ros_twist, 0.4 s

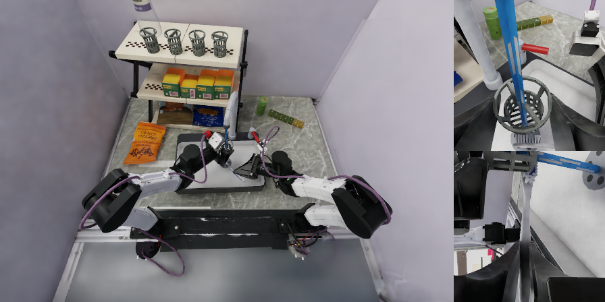R 207 -36 125, 41 88 -25, 17 -34 -92, 12. L 296 3 180, 63 -77 -3, -77 -63 -2, 58. Camera -131 33 864, 51 -3 -86, -3 -100 2

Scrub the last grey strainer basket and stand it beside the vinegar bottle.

right_twist: {linear: {x: 0.001, y: 0.001, z: 0.003}, angular: {x: 0.01, y: 0.00, z: 0.00}}
right_gripper: {position: 0.000}
left_twist: {linear: {x: 0.001, y: 0.001, z: 0.001}, angular: {x: 0.00, y: 0.00, z: 0.00}}
left_gripper: {position: 0.016}
